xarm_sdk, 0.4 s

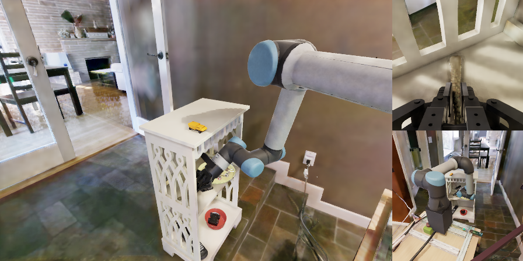R 666 192 -315, 22 74 -63, 96 -28 0, 9. Camera 148 585 278, 70 -57 -42, -64 -76 -4
arm.set_servo_cartesian([666.1, 191.7, -314.7, -180.0, -50.7, 73.5])
arm.set_gripper_position(94)

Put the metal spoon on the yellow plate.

arm.set_servo_cartesian([659.9, 188.0, -280.8, -180.3, -50.9, 60.3])
arm.set_gripper_position(0)
